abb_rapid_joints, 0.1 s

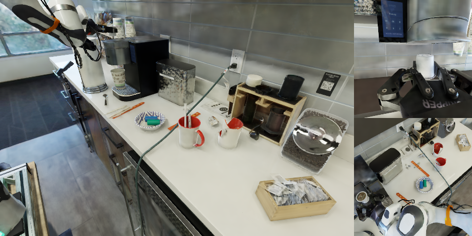R joints 30 10 11 -103 -115 150 119, 643 464 387, 96 22 -18, -23 97 0, 44. Camera 242 -586 515, 53 65 -54, 78 -63 1
MoveAbsJ [29.8,9.9,10.6,-102.7,-114.8,149.6,119.1], vmax, fine, tool0;
g_MoveTo 43.9;

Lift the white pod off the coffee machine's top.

MoveAbsJ [29.8,9.5,10.6,-103.4,-114.8,149.5,119.3], vmax, fine, tool0;
g_MoveTo 44.0;
